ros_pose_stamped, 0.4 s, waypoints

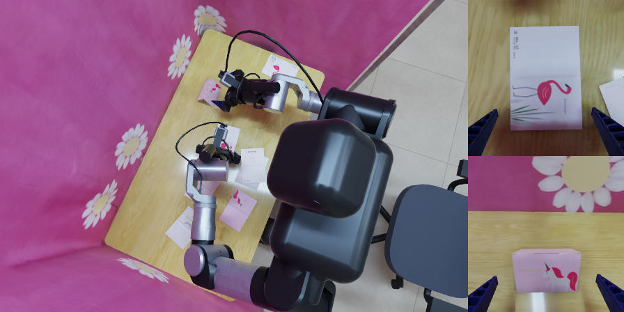R 401 -323 94, 83 -3 -56, -3 -100 0, 102. L 313 -112 43, 3 -47 -88, -100 -7 0, 103. Camera 185 85 1193, 6 -16 -99, -94 -33 -1
right_pose: {position: {x: 0.4008, y: -0.3234, z: 0.0938}, orientation: {x: 0.882, y: -0.013, z: 0.471, w: 0.008}}
right_gripper: {position: 0.1021}
left_pose: {position: {x: 0.3129, y: -0.1117, z: 0.0433}, orientation: {x: 0.708, y: -0.663, z: 0.179, w: 0.166}}
left_gripper: {position: 0.1029}

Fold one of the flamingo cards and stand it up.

right_pose: {position: {x: 0.4009, y: -0.3235, z: 0.0937}, orientation: {x: 0.882, y: -0.013, z: 0.470, w: 0.008}}
right_gripper: {position: 0.0625}
left_pose: {position: {x: 0.3128, y: -0.1120, z: 0.0401}, orientation: {x: 0.707, y: -0.664, z: 0.178, w: 0.164}}
left_gripper: {position: 0.1034}
